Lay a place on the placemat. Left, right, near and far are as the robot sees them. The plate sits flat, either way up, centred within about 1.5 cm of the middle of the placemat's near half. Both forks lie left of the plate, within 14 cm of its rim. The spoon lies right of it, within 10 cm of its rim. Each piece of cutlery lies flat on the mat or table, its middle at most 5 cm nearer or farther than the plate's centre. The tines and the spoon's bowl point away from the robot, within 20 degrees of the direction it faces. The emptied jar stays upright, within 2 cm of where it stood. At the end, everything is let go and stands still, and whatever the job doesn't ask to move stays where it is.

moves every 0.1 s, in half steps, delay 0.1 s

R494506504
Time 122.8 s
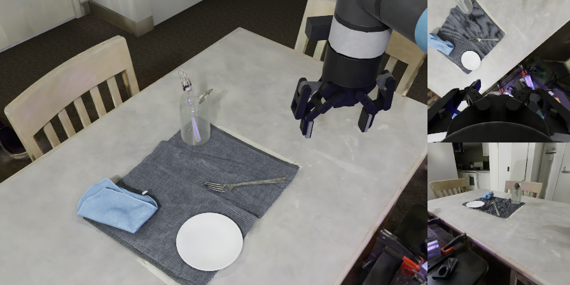C545 R550618373501600499599499514085

R475522513500504500500
R447548522500510500500
R419578528500514500500
R397604525500516500500
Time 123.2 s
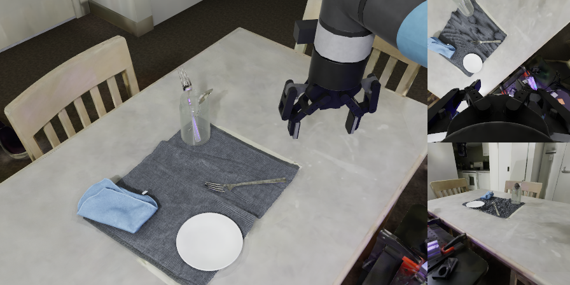C545 R544623376501600500599499510085

R380628513500520500500
R370650496498522500500
R367666474498524500500
R374674452498522500500
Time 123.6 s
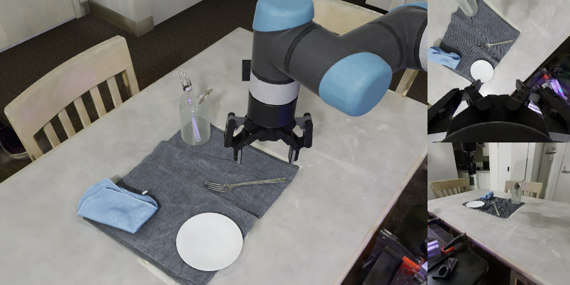C545 R522645379500600501600500497085

R387674429498522500500
R406666416498522498500
R426652411498520498500
R448630416500516498500
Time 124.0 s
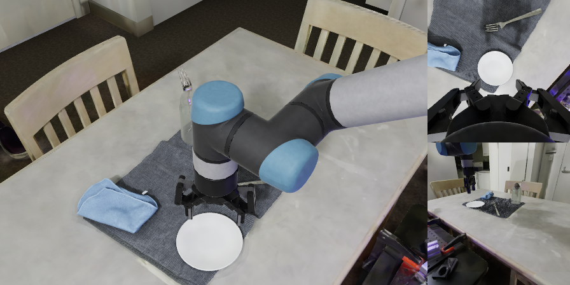C545 R501675367500600500599500483085

R467602429500512500500
R484564453498508500500
R497530478
R504512492
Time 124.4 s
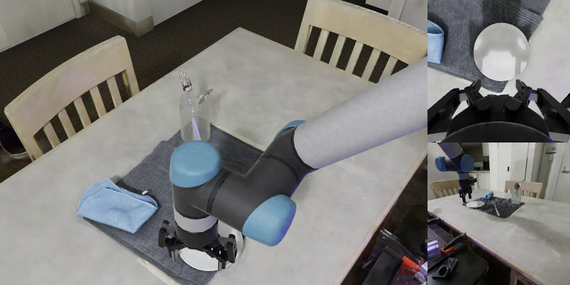C545 R494691357499600500597501476085

R506506494
R506506494
R506504496
R504504496
R504504498
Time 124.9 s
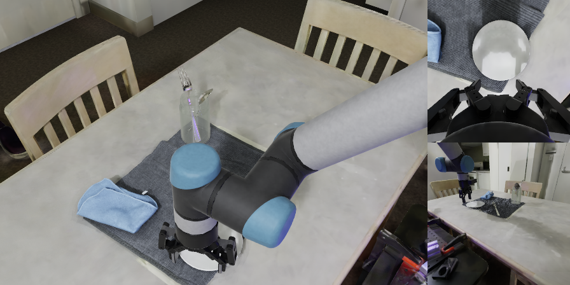C545 R495692356499600500597501476085

R502502498
hold
hold
hold
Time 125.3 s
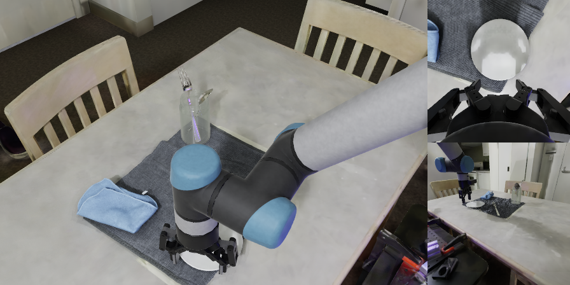C545 R495692356500600499597500476085

hold
R508504496500492500500
R516510491500486500500
R516518493500484500500
R510520498502490500500
R504522504
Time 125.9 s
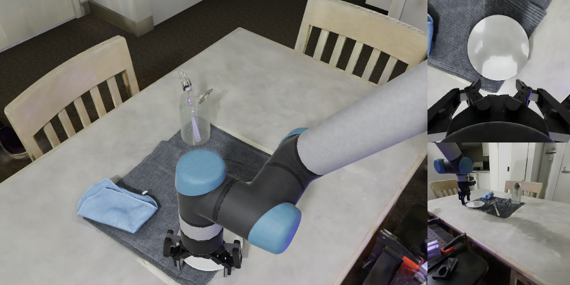C545 R497695355500600499599500483085

R504522508
R505514516
R505508524
R505502528
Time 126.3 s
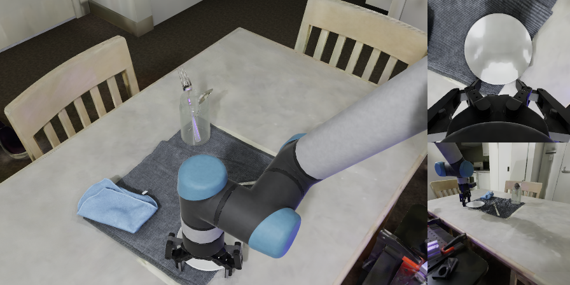C545 R498698356500600500599500484085

R505502528
R505500528
R503500530
R503500530
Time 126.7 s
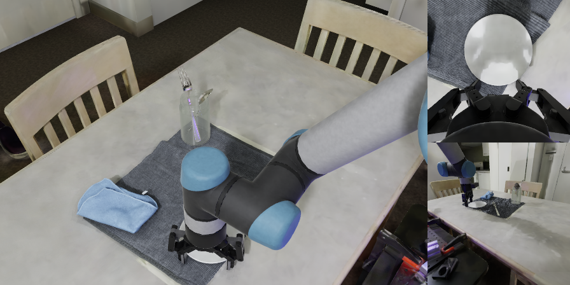C545 R499698361500600500599500485085

R503500530
R505500530
R503500530
R503500530
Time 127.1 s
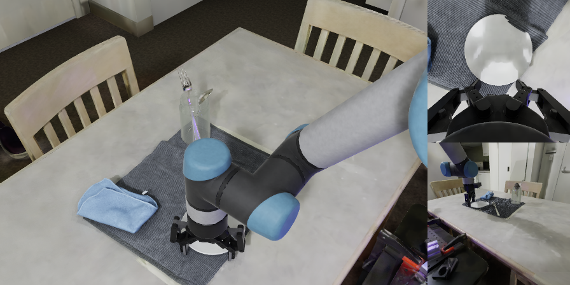C545 R499698366500600500599500485085

R503500530
R503500524
R503500518
R500500510
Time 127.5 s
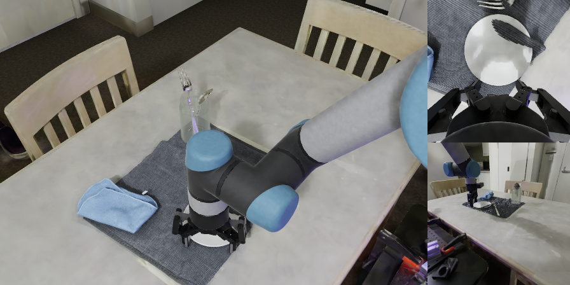C545 R500698370500600500599500485085

R500500508
R500500506
R500500504
R500492496
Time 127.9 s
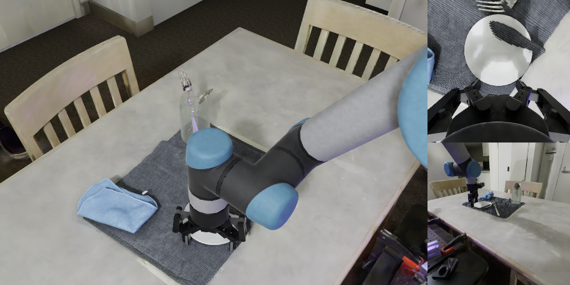C545 R500698371500600500599500484085

R497484488
R497466488
R498452494
R486436497500516500460
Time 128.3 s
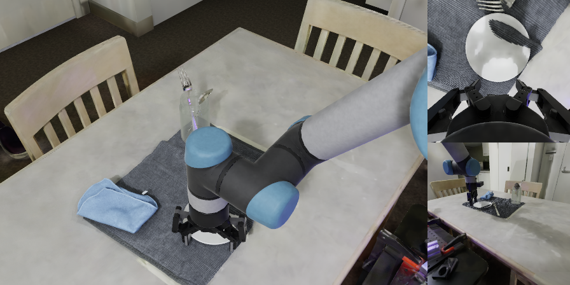C545 R500695370501600500599499484085

R474428495500532500460
R476450495500528502460
R488476499502512502467
R498496498502500502483
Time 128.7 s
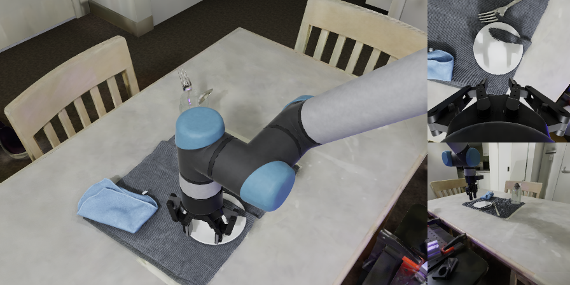C545 R497685369501600499596499471047

R498496500500500500492
R500496498
R498496500
hold
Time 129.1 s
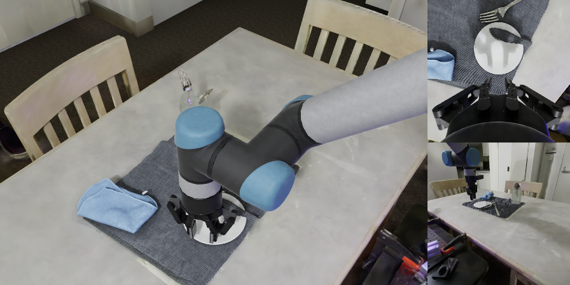C545 R497685369500600499596499471034

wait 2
R502500506500506500500
R511502528500520500500
R521504557500538500500
R534506585500556500500
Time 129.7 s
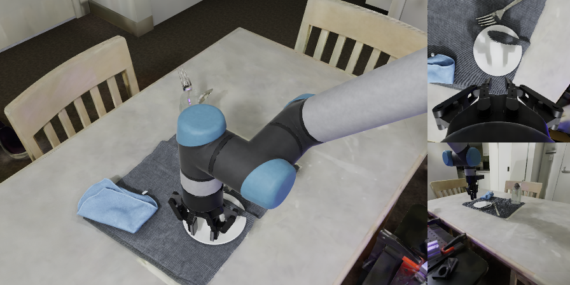C545 R498685372500600500593500464034

R545510604500572500500
R557512616500582500500
R566514621500586500500
R569512617500584500500
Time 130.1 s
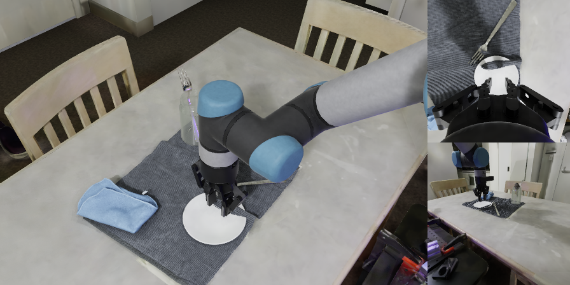C545 R506686390500600500568500427034

R571512607500578500500
R564510591500568500500
R555510572500554500500
R534508544500534500500
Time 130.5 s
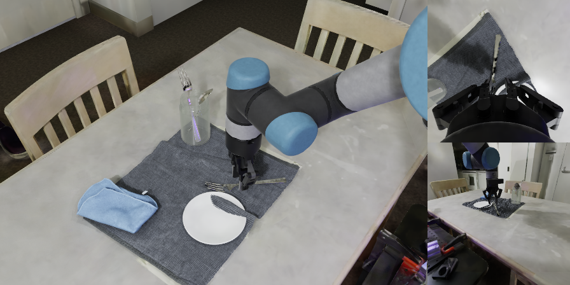C545 R518688408500600500527500404034

R517506521500516500500
R504504506
R502502504
hold
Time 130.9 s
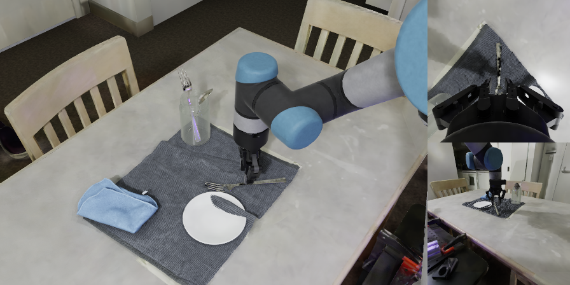C545 R522688412500600500516500401034

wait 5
R500508500
R500516498
R502522498
R502524498
R504524498
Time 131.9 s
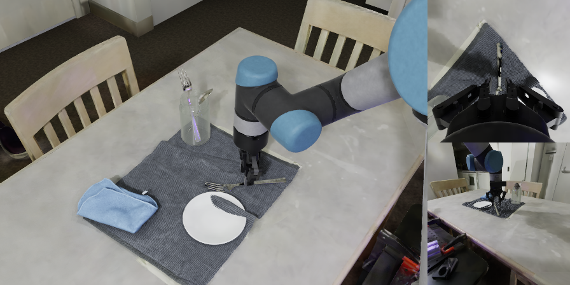C545 R522691413500600500516500401034

R504524496
R504518496
R502514496
R502510496
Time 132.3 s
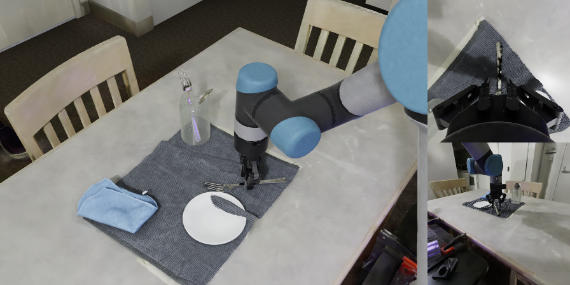C545 R522694413500600500516500401034

R502508496
R502506496
R502504496
R502504496
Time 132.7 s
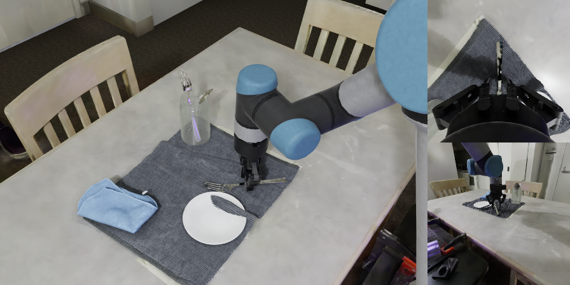C545 R522695413500600500516500401034

R502502496
R502502498498500500466
R502500498500500500466
R500500498500500500468
R500500498500500500484
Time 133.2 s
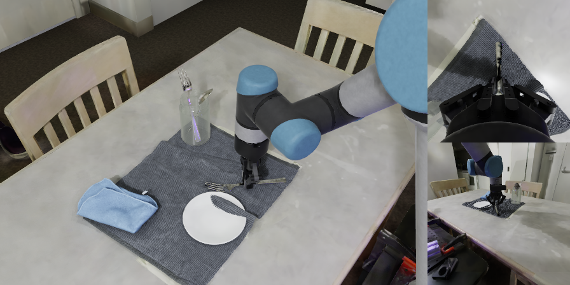C545 R522696412500600500516500401012

R498498500500500500492
R498498500500500500492
R498482500500500500492
R498464500
R473440469500516500492
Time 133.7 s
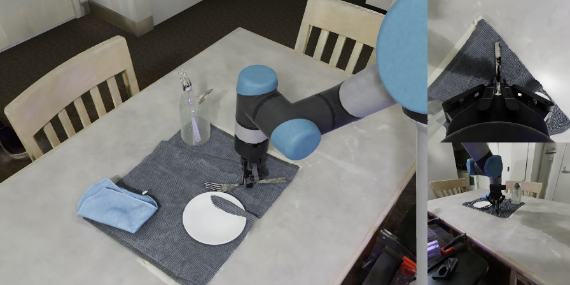C545 R523694412500600500516500401009

R447430438500534500492
R428424415502546500492
R428424415502546500492
R426424415502544500492
